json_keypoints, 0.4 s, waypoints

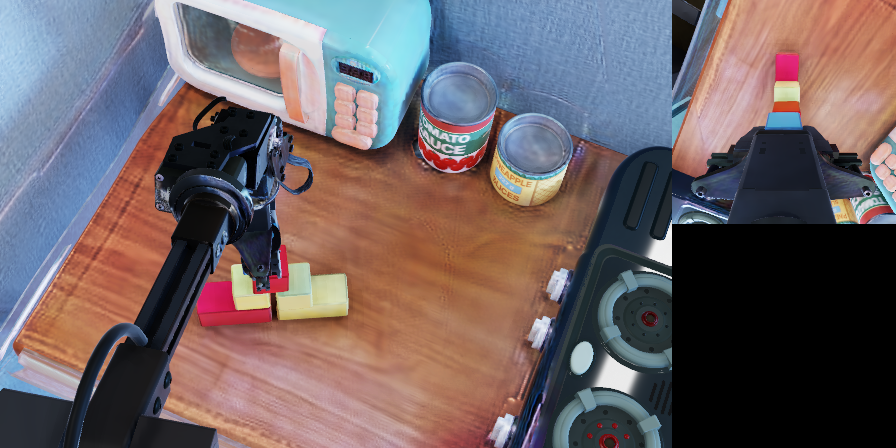R 309 84 121, -2 -1 -100, 84 54 -2, 29. Camera 15 -130 862, 41 21 -89, 45 -89 0
{"arm": {"points": [311.7, 85.0, 241.1, 288.4, 71.1, 121.7, 329.4, 97.4, 120.6]}}

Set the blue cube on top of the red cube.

{"arm": {"points": [313.4, 83.6, 228.6, 303.3, 77.9, 108.7, 320.2, 88.5, 108.4]}}
